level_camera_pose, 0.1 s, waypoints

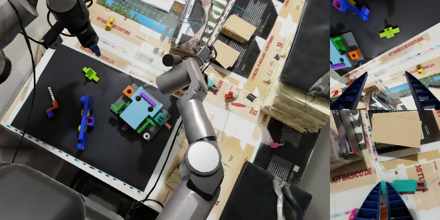R 126 938 352, 31 87 39, 78 0 -62, 10. L -241 783 395, 6 100 -6, -55 8 83, 78. Camera 971, 0 98 22, 100 0 0
R531734338531587539578500438010 L440696349506600494445508583078

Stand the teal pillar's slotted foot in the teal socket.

R531734338531587539579500438000 L440696349506600494444508583077
